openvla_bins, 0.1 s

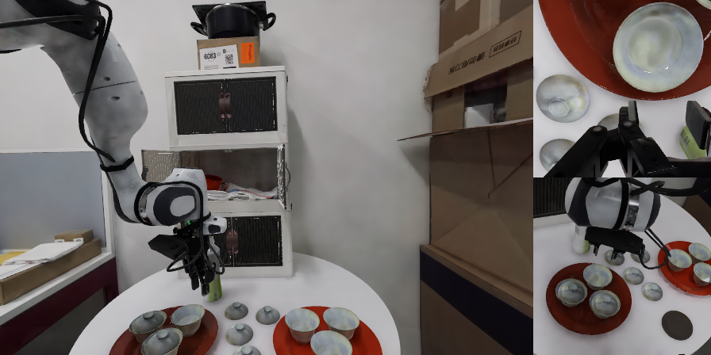R -186 314 650, 7 99 13, -77 -3 64, 45. Camera 459, -4 -100 -6

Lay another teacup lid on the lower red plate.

117 128 123 130 127 127 131
